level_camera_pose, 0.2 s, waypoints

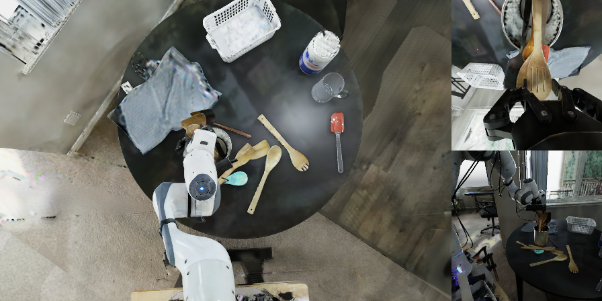R -104 1111 139, -14 85 51, -88 13 -45, 55. Camera 1390, 0 100 7, 100 0 0
R474778285486585551412513455055

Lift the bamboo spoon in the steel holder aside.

R482777289480584550409502459015
